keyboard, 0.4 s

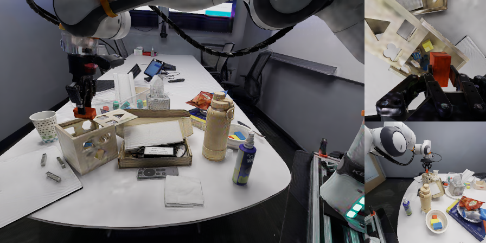R -303 237 536, -12 99 -5, -2 -6 -100, 30. Camera 443, 2 45 89, 100 -5 0

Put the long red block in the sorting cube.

> x30
